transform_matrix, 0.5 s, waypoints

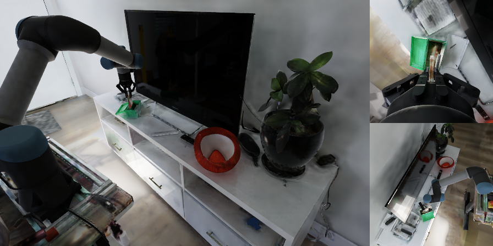R 722 302 352, -1 0 -100, 56 -83 -1, 12. Camera -174 -625 882, 74 43 -53, 47 -88 -5
matrix: 0.830 0.557 -0.015 0.722 0.557 -0.831 -0.003 0.302 -0.014 -0.005 -1.000 0.352; gripper: 0.012

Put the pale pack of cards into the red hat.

matrix: 0.830 0.558 -0.004 0.715 0.558 -0.830 -0.002 0.307 -0.005 -0.001 -1.000 0.374; gripper: 0.000
